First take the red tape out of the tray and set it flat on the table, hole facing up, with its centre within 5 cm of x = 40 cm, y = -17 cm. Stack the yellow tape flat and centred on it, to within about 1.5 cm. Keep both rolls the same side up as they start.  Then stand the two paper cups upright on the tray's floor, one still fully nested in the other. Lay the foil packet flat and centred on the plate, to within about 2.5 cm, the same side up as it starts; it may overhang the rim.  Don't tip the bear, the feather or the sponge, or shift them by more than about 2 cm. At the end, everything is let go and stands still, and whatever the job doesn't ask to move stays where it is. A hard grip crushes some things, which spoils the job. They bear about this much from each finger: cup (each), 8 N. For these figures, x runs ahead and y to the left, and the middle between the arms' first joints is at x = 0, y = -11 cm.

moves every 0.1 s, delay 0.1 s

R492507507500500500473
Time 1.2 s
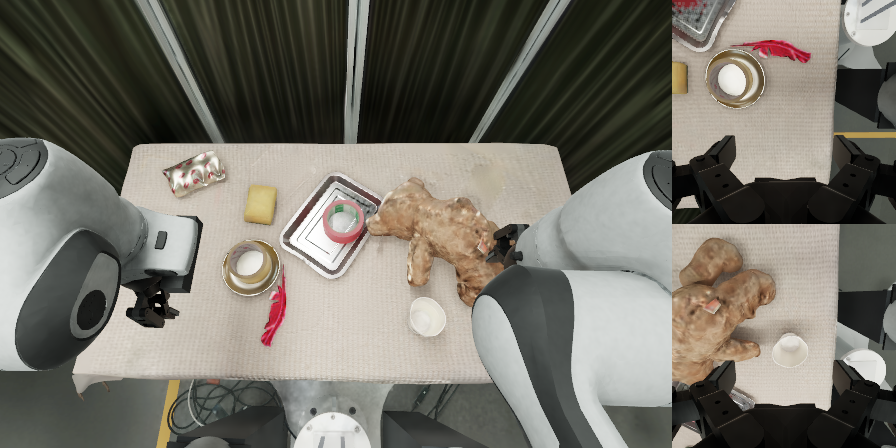C567 R562638280500600500498500400085e560553162 L439641282500600497498497400085e435553167

R483514513500500500473
R473523521500500500477
R466530525499500500486
R462534527
R462536528
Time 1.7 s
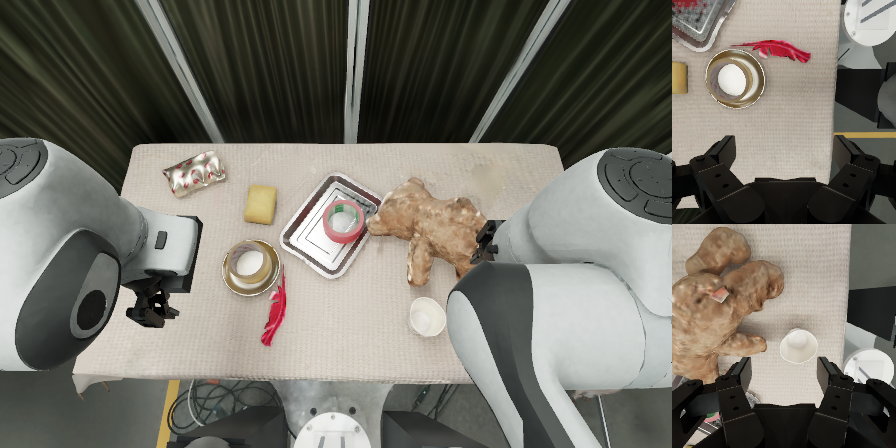C567 R556643285502600502500502400058e560551168 L439641282500600497498497400085e435553167

R462535530
R462533531
R462532531498502502500
R461532531498502502500
R461533531498502502500
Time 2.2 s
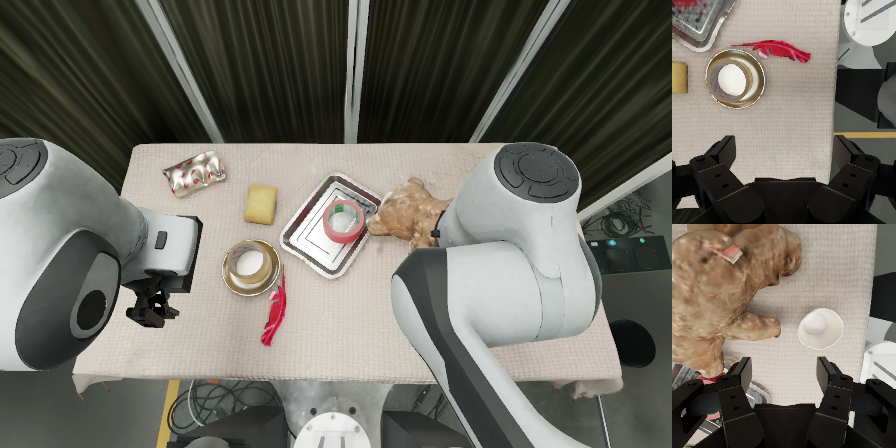C567 R544654294502600501500501400058e559546184 L439641282500600497498497400085e435553167

R461533531
R460534531
R460534531
R460535531
R461535531
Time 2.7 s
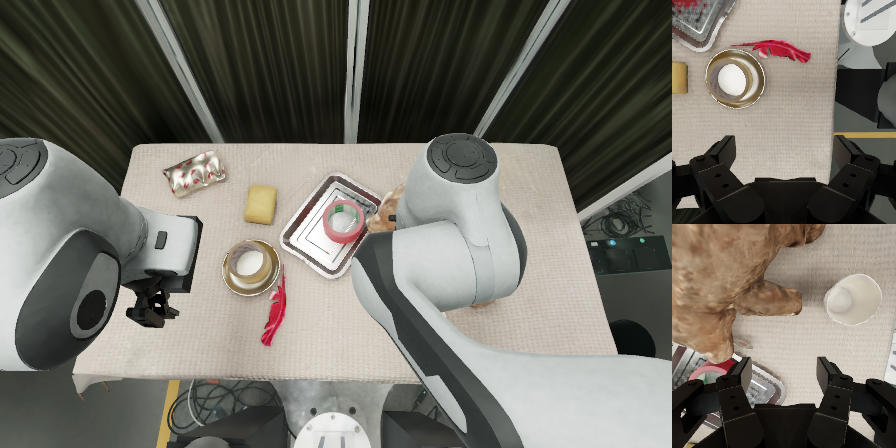C567 R533663303501600501500501400058e557545200 L439641282500600497498497400085e435553167

R463535532
R464535532
R464535533
R464536532500500499500
R464535532
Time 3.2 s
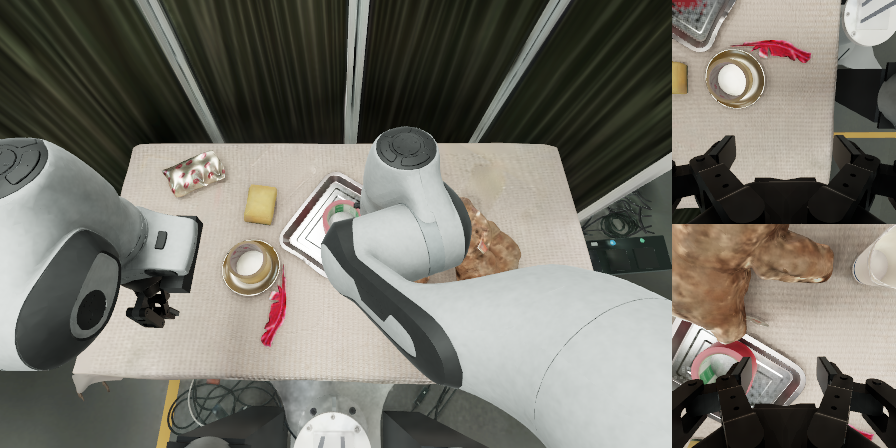C567 R519674313500600500500500400058e554548219 L439641282500600497498497400085e435553167

R467533529
R471529526
R475525523
R480521519
R483518516
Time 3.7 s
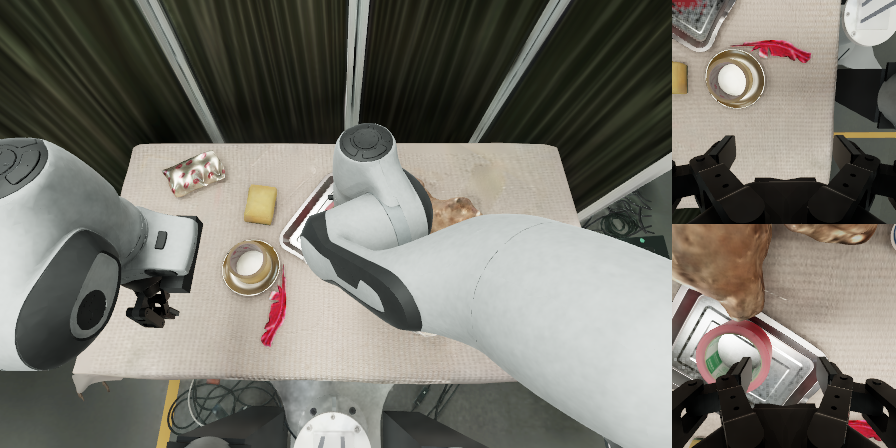C567 R511682320500600500501500400058e552553231 L439641282500600497498497400085e435553167

R486515514
R488513512
R489512511
R490512510
R490513510
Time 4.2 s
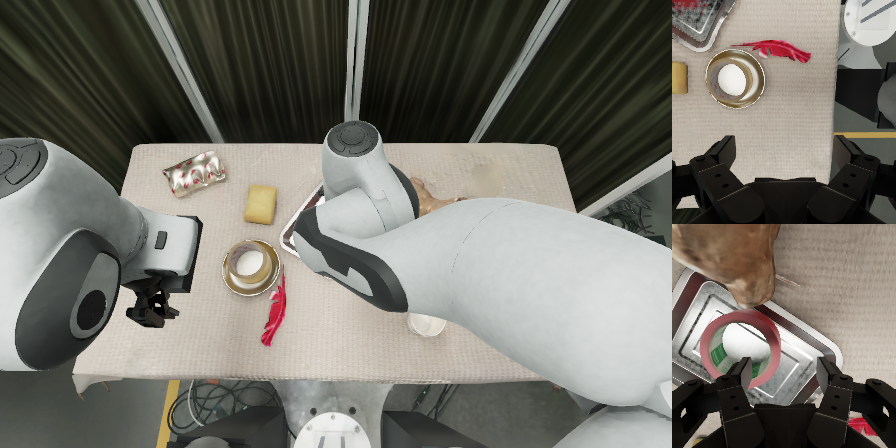C567 R506685323500600499501499400058e550555237 L439641282500600497498497400085e435553167

R491512509
R493511508
R495509507
R496508506
R497507505
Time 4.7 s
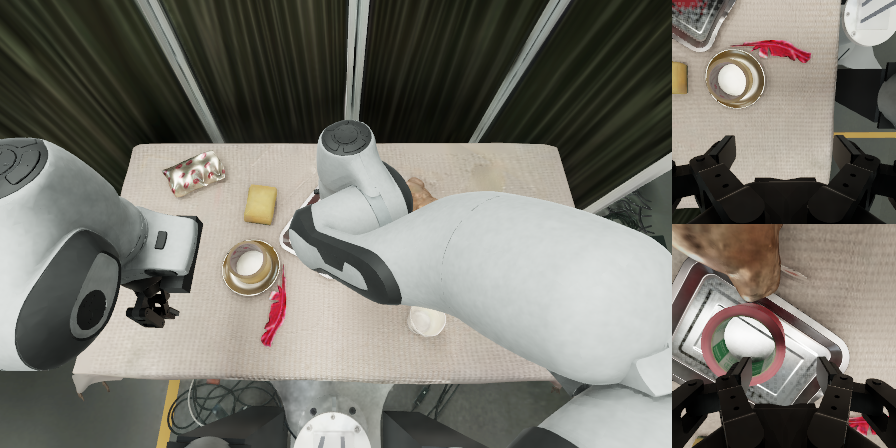C567 R505687324500600499501499400058e550557239 L439641282500600497498497400085e435553167

R498506504
R498506504
R498506503
R499505502
R499503502
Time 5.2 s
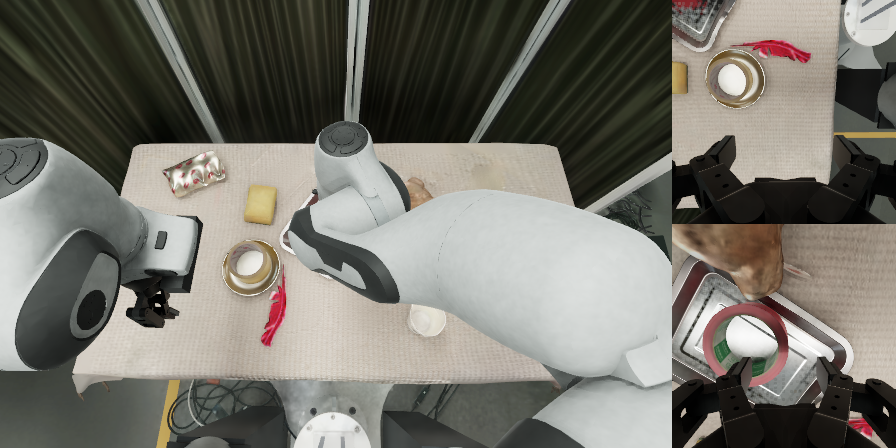C567 R504688325500600500500500400058e549558240 L439641282500600497498497400085e435553167

hold
hold
R501498500
R501498499
R501499499
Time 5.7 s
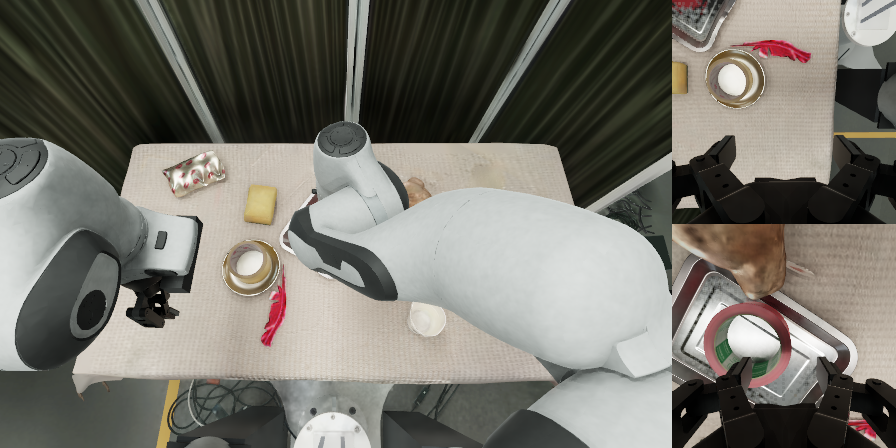C567 R504689326501600500500500400058e549559241 L439641282500600497498497400085e435553167

R501499498
R501499498
R501499498
R501499498
R501499498
R501499498
R501499498
R501499498
R501499498
R501499498
R501499498
R503512498
R505525498
R505537498
R502546501
R499545502
R496539504
R496527505
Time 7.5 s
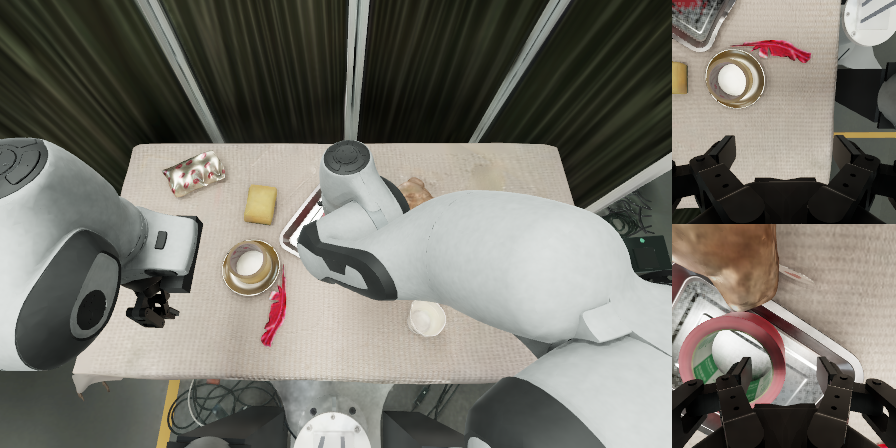C567 R506700324501600500500500400058e548561245 L439641282500600497498497400085e435553167

R496516506
R496508507500501501460
R496505508501501501460
R496504508501501501460
R496505507500501501460
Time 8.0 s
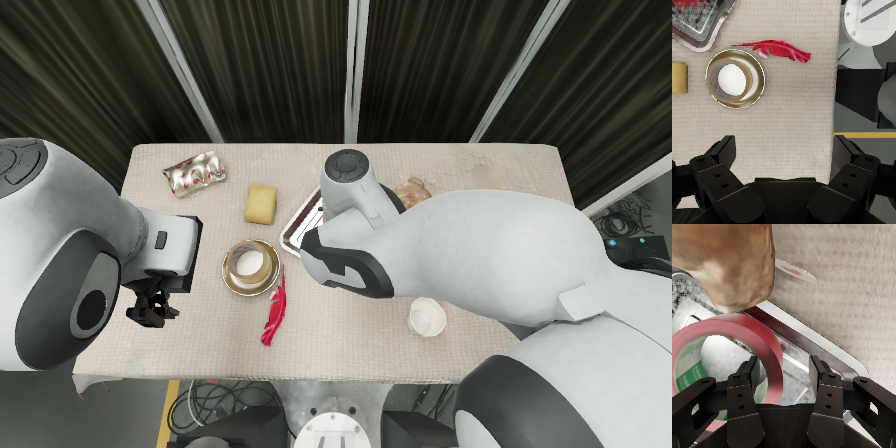C567 R506703324501600500500500400040e548563248 L439641282500600497498497400085e435553167

R497505505500500500466
R498504504500500500476
R499504501499500500485
R500504499499500500485
R500504499499500500485
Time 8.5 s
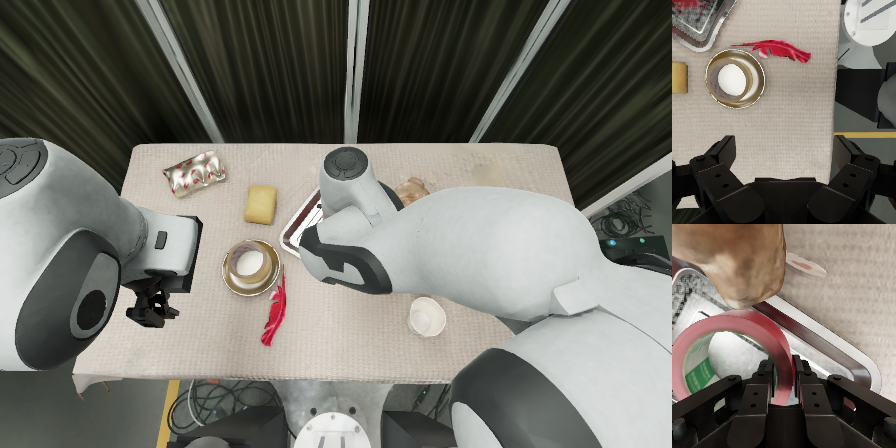C567 R505703326500600500500500400015e547564248 L439641282500600497498497400085e435553167

R500504499
R500504499
R500504499
R500504499
R498491499
R496478499
R495460490
R494443479
R500443463
R508449450
R517460439
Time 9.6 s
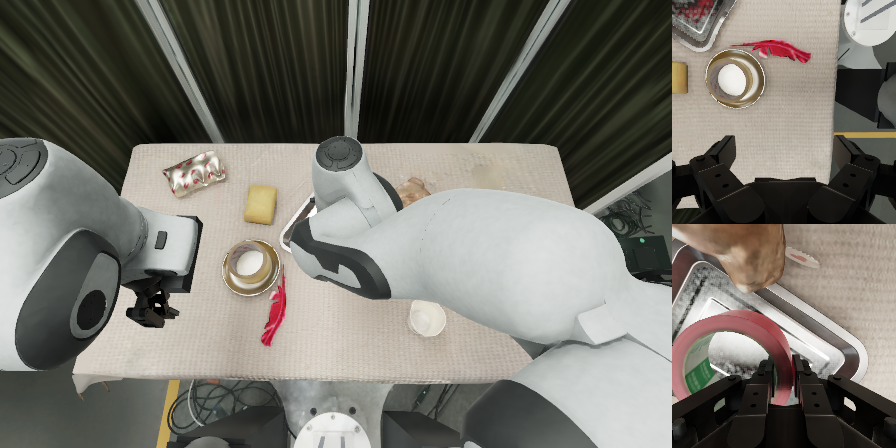C567 R502694324500600501500501400015e548560243 L439641282500600497498497400085e435553167

R518473447
R522477447
R523478447
R524476444
R529484443
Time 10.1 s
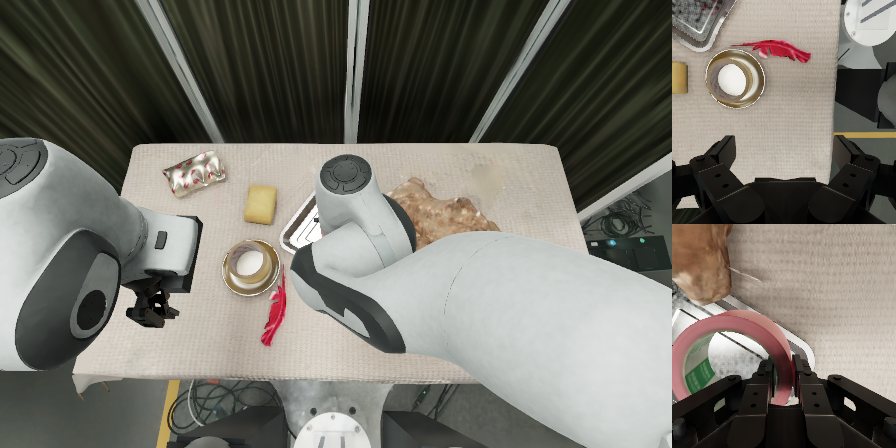C567 R506688310501600500498500400015e550552230 L439641282500600497498497400085e435553167

R533492444
R535500447
R533512454
R529517463
R524519471
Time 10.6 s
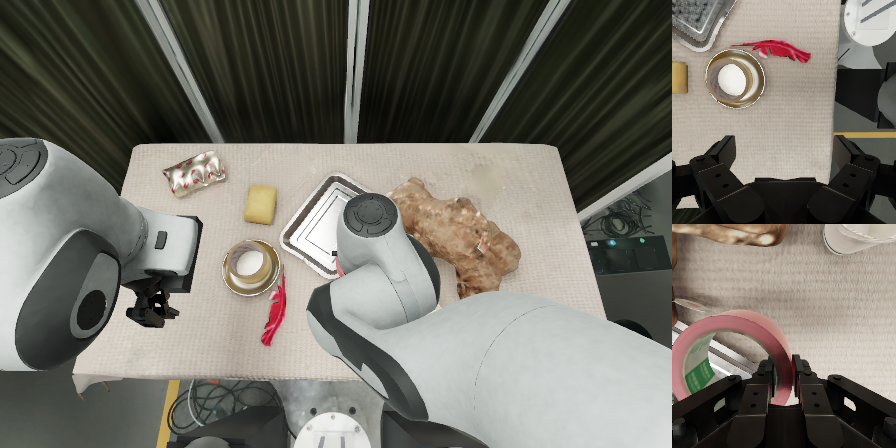C567 R515691293501600499498499400015e552548219 L439641282500600497498497400085e435553167

R520517477
R516513483
R512512488
R510511492
R509511494
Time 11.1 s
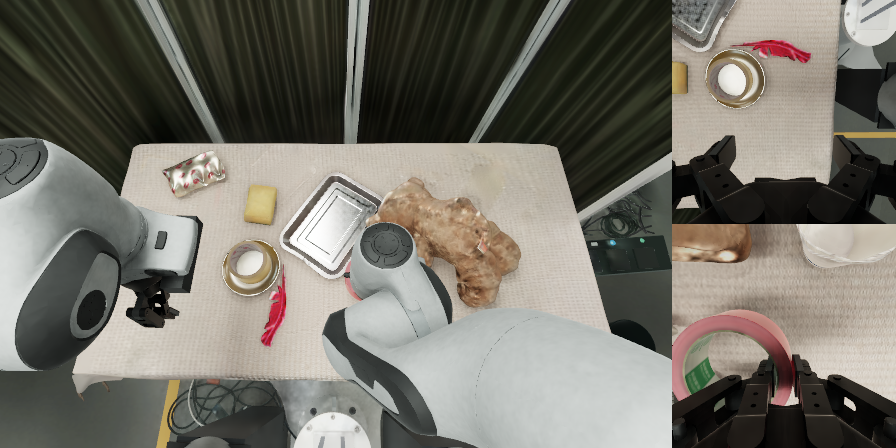C567 R518696288500600499498499400015e552548220 L439641282500600497498497400085e435553167

R509510495
R509510496
R509509496
R508509496
R508505496
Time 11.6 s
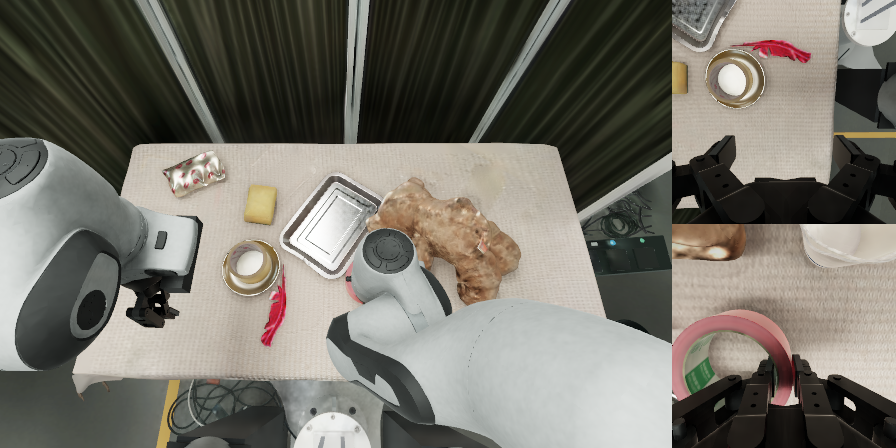C567 R519700288500600499499499400015e552550223 L439641282500600497498497400085e435553167

R507502496
R507500496
R506498497
R507498497
R506498496
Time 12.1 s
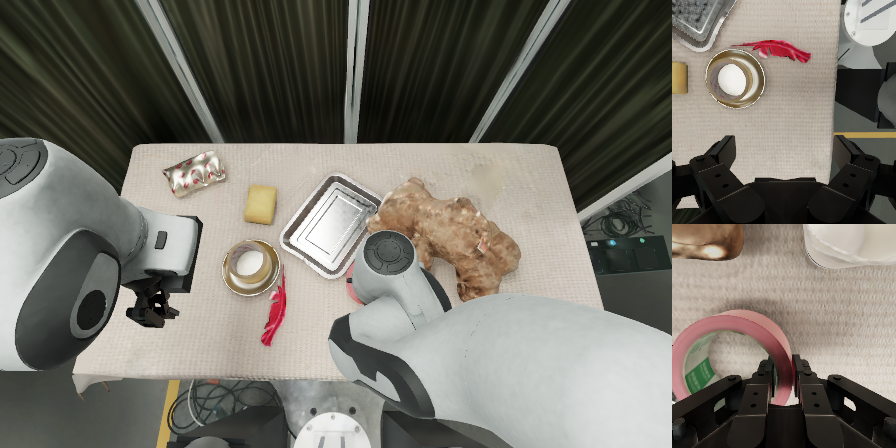C567 R519702288500600499500499400015e552550225 L439641282500600497498497400085e435553167

R505497496
R503497497
R501496498
R500495499
R499496499
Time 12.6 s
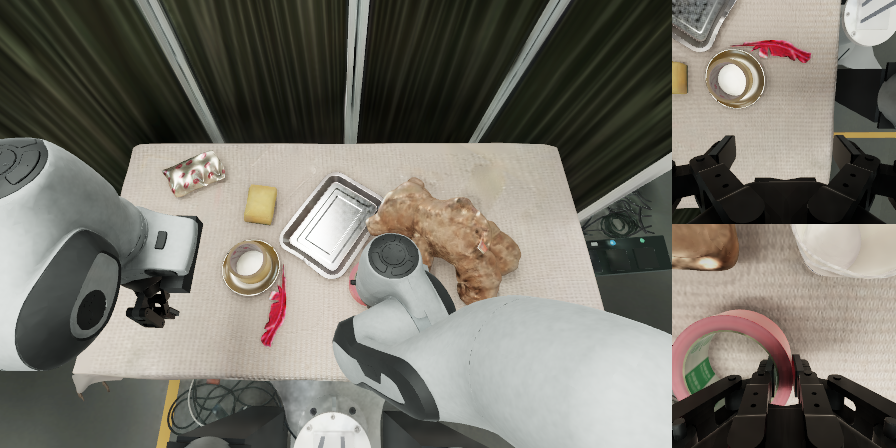C567 R521702287500600499499499400015e552550225 L439641282500600497498497400085e435553167

R500497499
hold
hold
hold
hold
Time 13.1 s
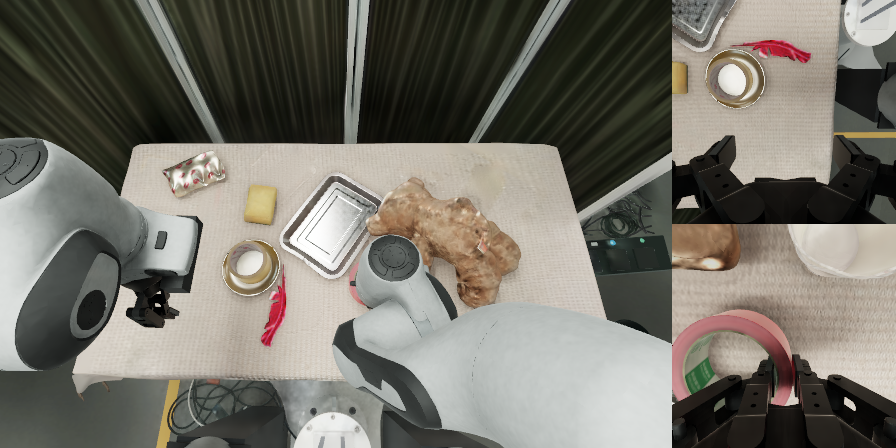C567 R521701287500600500500500400015e552549223 L439641282500600497498497400085e435553167

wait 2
R499506500
R499510500
R499510500 L503514505500500500471
R499510501 L506527510501500500471
R499508502500500500527 L509541515501499500474
R499507503500501500527 L512550517500499500483
R499506504501501500527 L515554517499499500492
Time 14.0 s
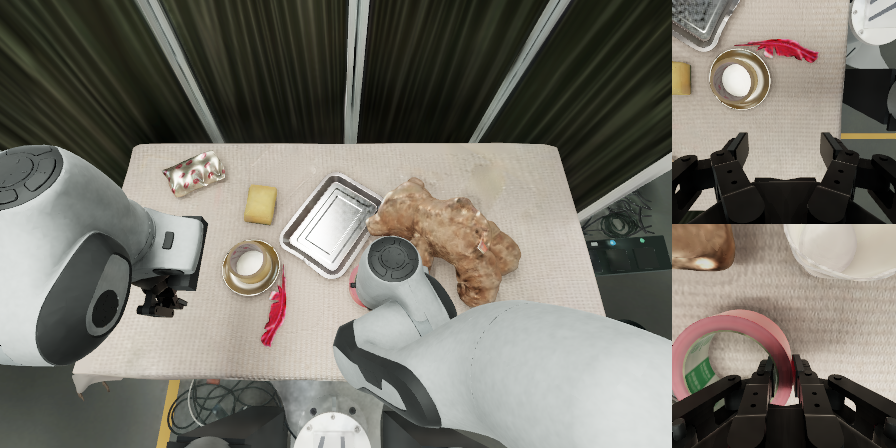C567 R521702286500600499501499400020e552550224 L439646285499600499498499400060e436551170

R499506504501501500518 L514544514
R498498503500501501508 L515543515
R498490502 L515543516
R497481501 L516547518500498499500
R498479501 L514541514
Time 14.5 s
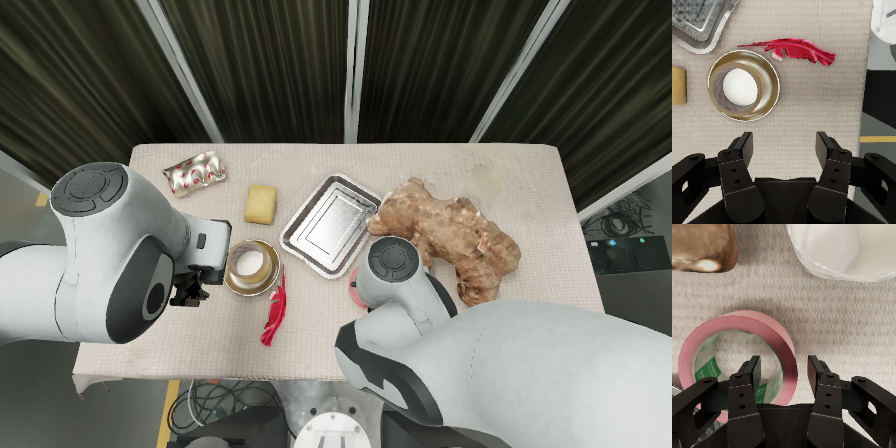C567 R521702287500600500499500400042e552550224 L442661291499600499497499400056e436547184

R499470499 L515543514
R500463497 L515545515500497499500
R501457496 L516548517501497499500
R500462495 L514541514
R513465492 L513537511
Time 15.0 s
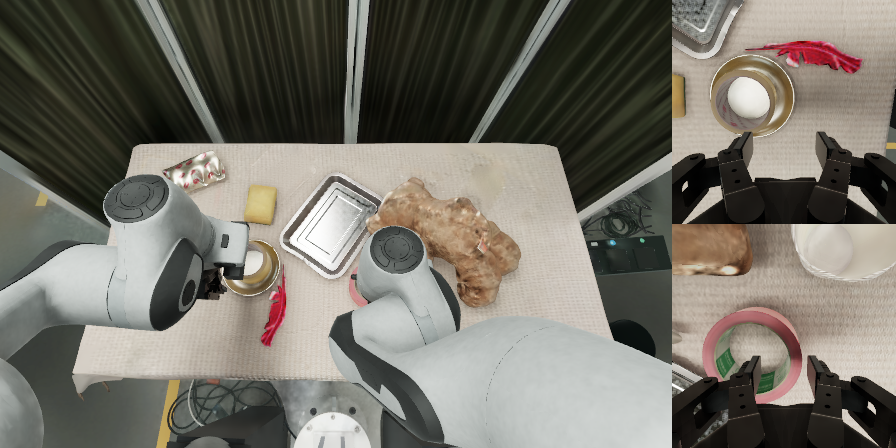C567 R521692289500600501498501400042e553547215 L446677296499600500498500400056e437545200

R524468488 L512532511
R536469485 L512530513
R532475485 L511523511
R535477483 L509516509
R537478481 L508510506
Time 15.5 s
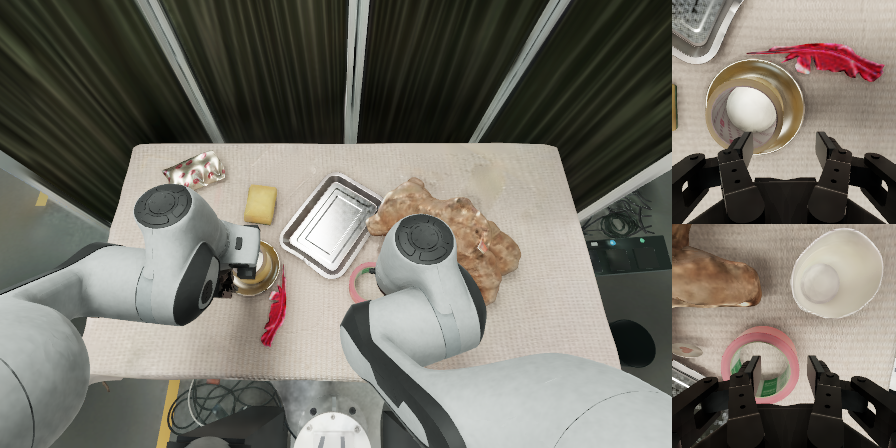C567 R530685288501600501498501400042e556545204 L447685298500600500498500400056e438545211

R542478480 L507505505
R533481482 L506504504
R534480482 L506503503
R535479482 L505504503
R540478481499497501500 L504503502
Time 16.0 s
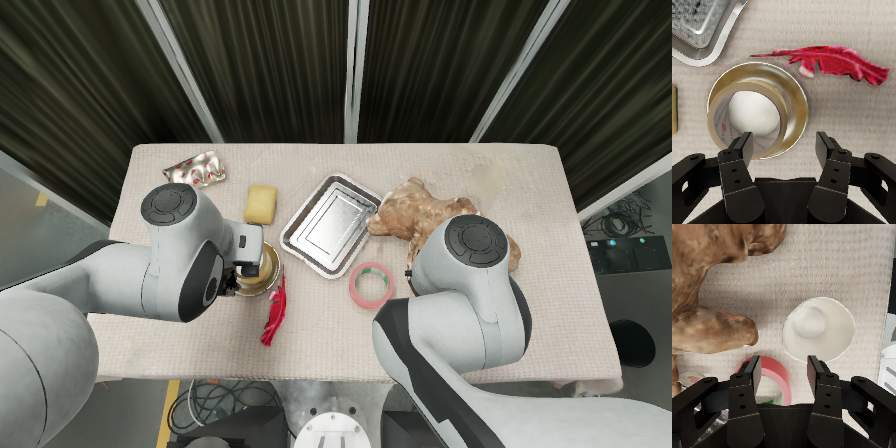C567 R543679286501600501498501400042e558545194 L449686299500600500499500400056e438546214

R532482483 L502503501
R533481483
R535481482499497501500
R541479481499497501500
R533483483499497501500
